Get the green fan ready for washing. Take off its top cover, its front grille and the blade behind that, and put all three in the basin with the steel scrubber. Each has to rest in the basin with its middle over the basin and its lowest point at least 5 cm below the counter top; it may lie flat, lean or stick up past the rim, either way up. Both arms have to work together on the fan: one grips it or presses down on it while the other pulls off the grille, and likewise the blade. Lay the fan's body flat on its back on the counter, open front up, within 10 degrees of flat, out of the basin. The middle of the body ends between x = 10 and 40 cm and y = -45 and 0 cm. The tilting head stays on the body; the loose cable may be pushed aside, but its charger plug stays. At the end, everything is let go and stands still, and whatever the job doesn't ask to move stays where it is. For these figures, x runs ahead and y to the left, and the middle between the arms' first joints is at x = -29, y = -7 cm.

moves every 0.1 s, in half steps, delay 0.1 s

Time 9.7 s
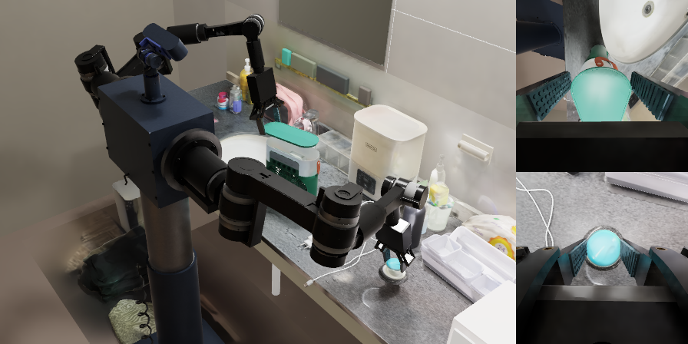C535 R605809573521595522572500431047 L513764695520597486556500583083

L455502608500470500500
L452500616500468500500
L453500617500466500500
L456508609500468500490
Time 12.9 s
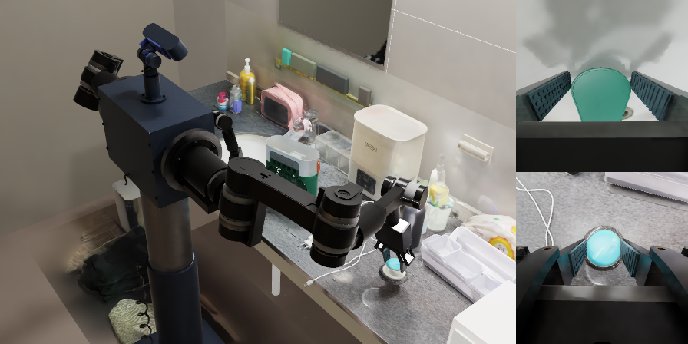C535 R605809573521595522572500431047 L491877750524597498508500600083

hold
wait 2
R499490504 L497492500
R497478510 L494482501
R492452524 L494458501
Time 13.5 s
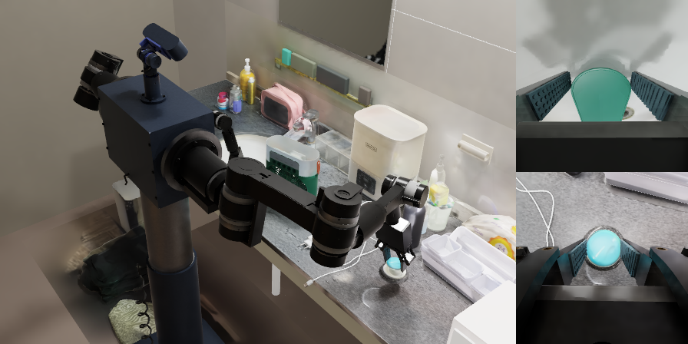C535 R605808574521595522572500431047 L491877750524597498508500600083

R489432534 L494436501
R489414544 L498406499
R488404550 L502380497
R486404556501496498500 L505366494
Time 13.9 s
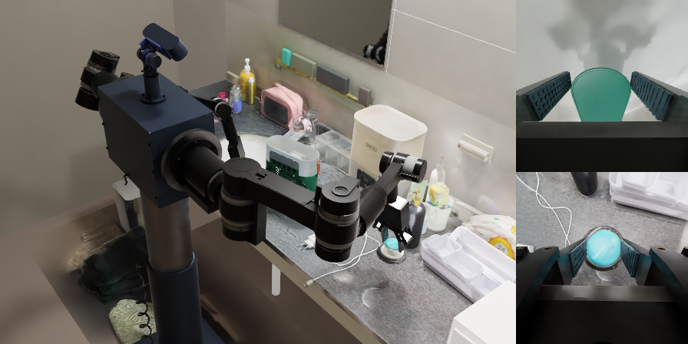C535 R602790583521595522572500431047 L491856749524597498507500600083

R486408559502494497500 L507362490
R484420568502490494500 L513368480497500498500
R482430574503484492500 L518370479494498495500
R477440585506478489500 L521376465489496492500
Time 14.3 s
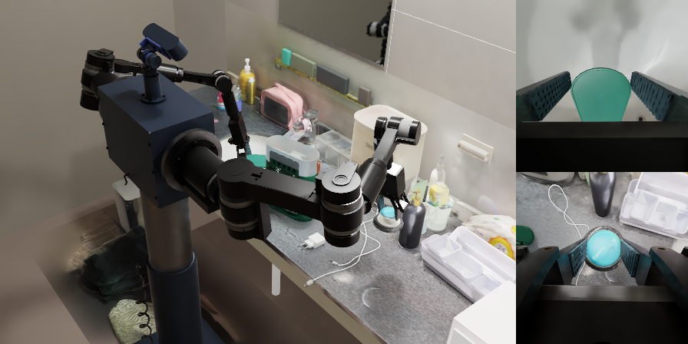C535 R599773597522594525577499437047 L494828745525597496507502600083

R477448592508476486500 L522382457484496488500
R468460601509470484500 L525390446478494486500
R460468605510464483500 L530392440475494484500
R450474605511462481500 L528394431473494483500
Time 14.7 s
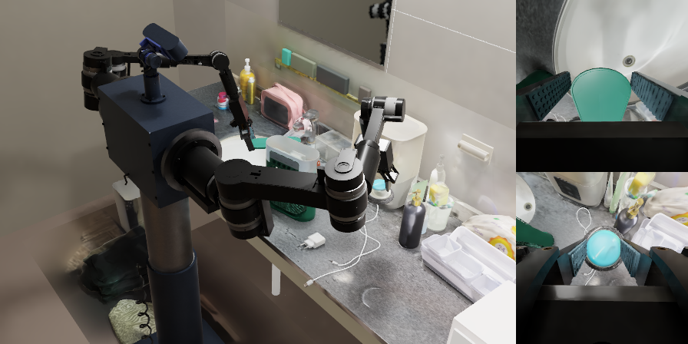C535 R592763618526589537589493455047 L499804733536592482504517598083

R444476606511462481500 L527394430470494483500
R438474601513462482500 L524392431469496482496
R433474597513464482500 L522390434470494480500
R427474592513464482500 L516388437471496481500
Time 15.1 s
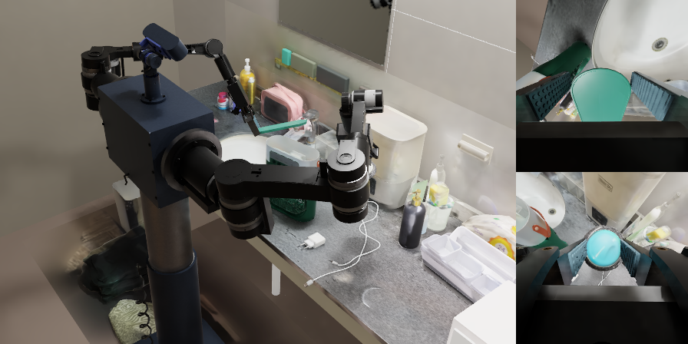C535 R580757640525581553597482481047 L504780717548580464504539592083

R419472589513464482500 L512386437470498483506
R415472584512466484500 L507384440470498483500
R412472579512466484500 L504382444472498484500
R406470573515466484500 L501384448472498484504
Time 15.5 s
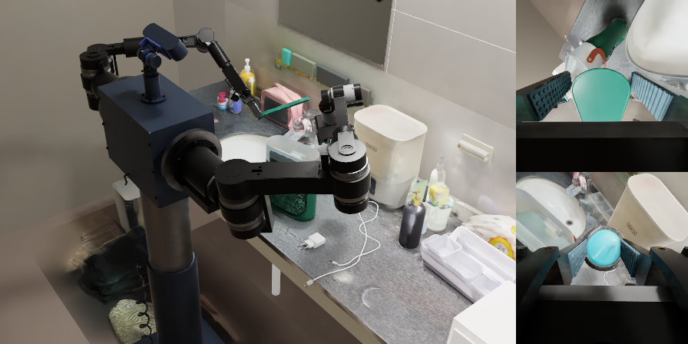C535 R562751659519572566595470505047 L506755704558563449509557581083

R403470567515466484500 L497390453475498484500
R399472562514466485500 L496408465480500487490
R397470558514466485500 L495428474484500491490
R396470550514468485500 L496454482489500494504
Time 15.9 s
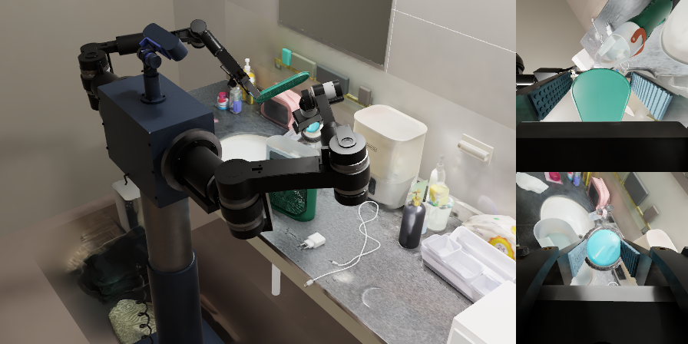C535 R541744673509563578587457525047 L506735695564548440515568571082

R395472544515470486500 L497476490494500498500
R411476533513476490500 L498490496
R428480524509480492500
R449486515506486495500
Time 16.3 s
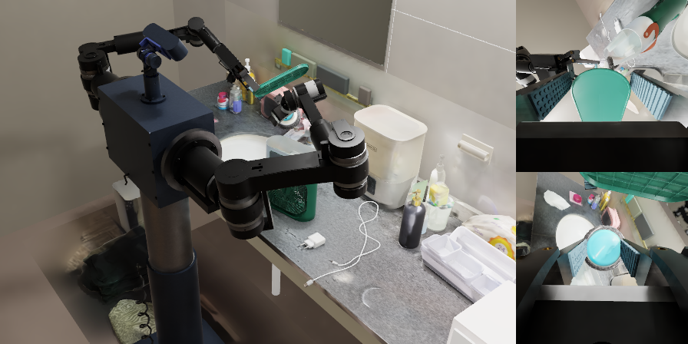C535 R523739680499555583578448535047 L506732694565546439515570569082

R470492507504492498500
R488498503
hold
hold
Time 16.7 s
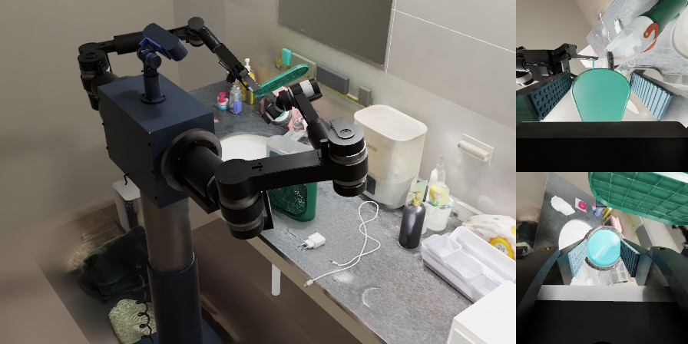C535 R518738681496553585575445538047 L506732694565546439515570569082

hold
L497506510502500501500
L495514521503500502500
L486530542511500506500
L479546562516500509500
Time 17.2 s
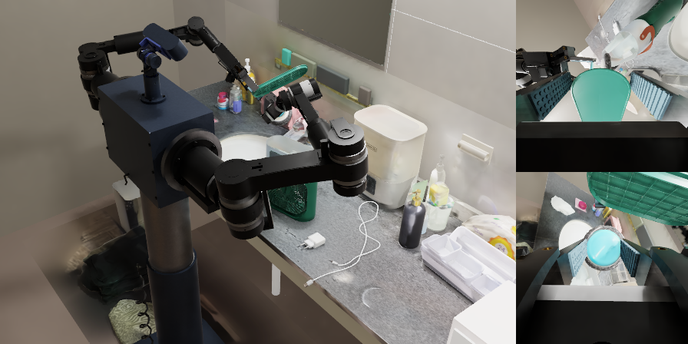C535 R518738681496553585575445538047 L504735698563550441514568572082

L481566566518500513500
L486582562520500517500
L492604554523498519500
L497618548523498519490
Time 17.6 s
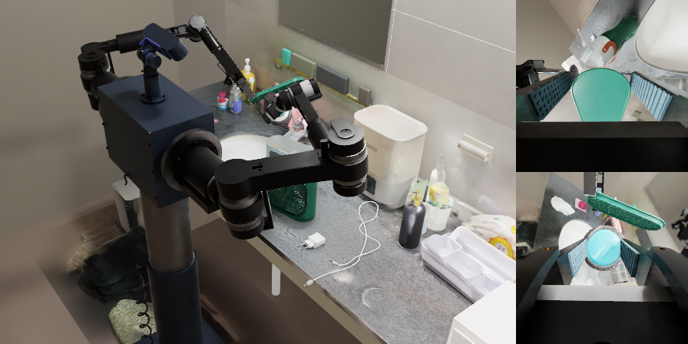C535 R518738681496553585575445538047 L501753713557565450506557582082

L495622546525498521490
L493622547527498520504
L489620549527500520500
L485618551527500520500
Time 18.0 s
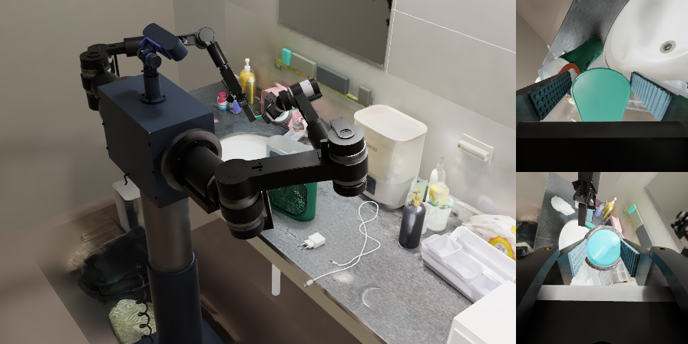C535 R518738681496553585575445538047 L499779723546582465498541591082

L481616553529502519490
L477616558530504520490
L477614558529504519504
L478612553527504517500
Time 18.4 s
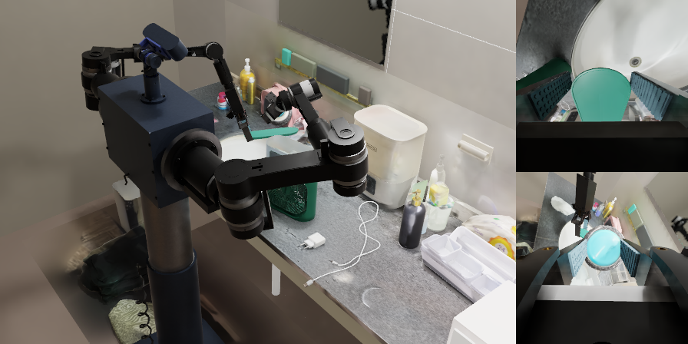C535 R518738681496553585575445538047 L494804735533593483495519598082

L479610549524504515500
L482610541522504514490
L485612534516504512490
L489608524510504510504
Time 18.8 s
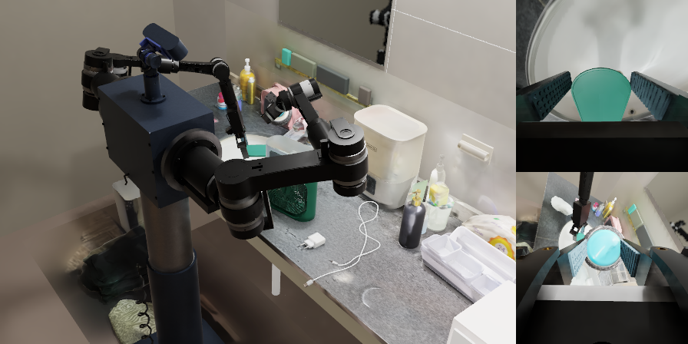C535 R518738681496553585575445538047 L490824744524597497496504600082

L491610516507502508500
L495610506502502504500
L496610505499500504490
L493612502498498506490
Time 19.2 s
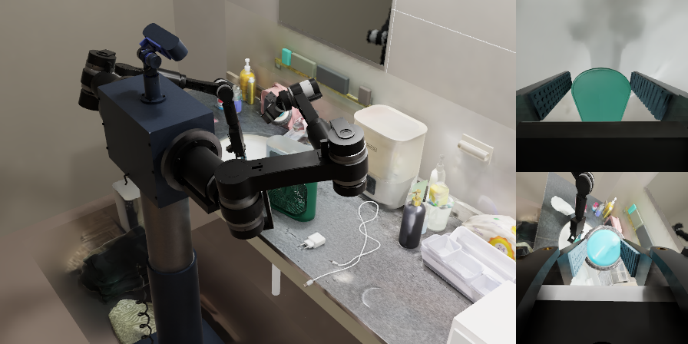C535 R518738681496553585575445538047 L489851749518598501497500600082

L497608500499500504504
L499602502
L498578503500500503500
L500556497
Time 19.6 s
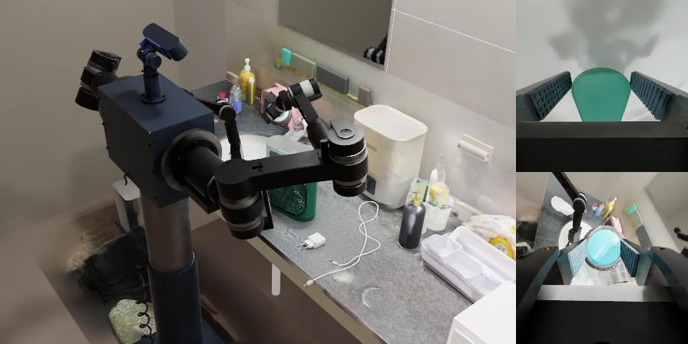C535 R518738681496553585575445538047 L488870750516599501497500600082

L502538494500500500514
L501530496
L500522500
L498518499
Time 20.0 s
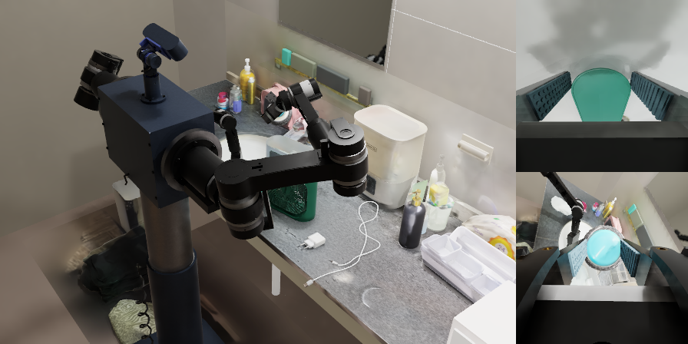C535 R518738681496553585575445538047 L488878750516599501498500600083

L497514498
L500500500
L500500500
hold
